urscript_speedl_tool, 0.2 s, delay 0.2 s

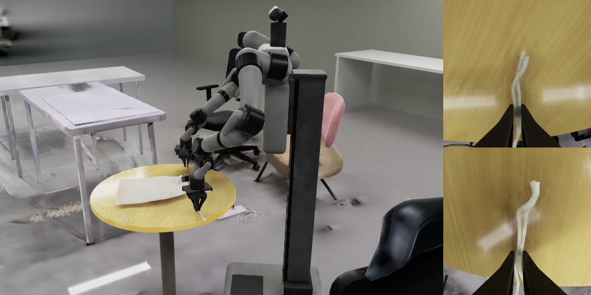R -168 797 1940, -1 100 0, -100 -1 5, 8. L -93 796 1497, -2 100 0, 89 2 46, 7. Base. Camera 815, 0 34 94, 100 0 0

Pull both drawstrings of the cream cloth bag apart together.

speedl(in_tool([0.041, 0.076, -0.001, -0.02, -0.02, -0.30]), a=5) # right
rq_move(255) # right
speedl(in_tool([-0.044, 0.049, -0.004, -0.02, 0.09, -0.34]), a=5) # left
rq_move(255) # left
set_base([0.000, 0.000, -0.01])
